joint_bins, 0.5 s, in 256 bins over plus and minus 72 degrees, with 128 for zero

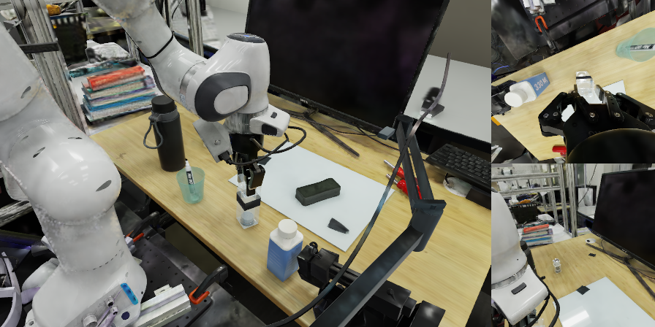R joints -2 -16 -10 -165 -4 150 14, 343 -66 134, -1 1 -100, 41 91 1, 48. Camera -95 -460 645, 59 53 -60, 67 -74 0

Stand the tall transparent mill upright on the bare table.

128 128 128 128 128 128 128 254
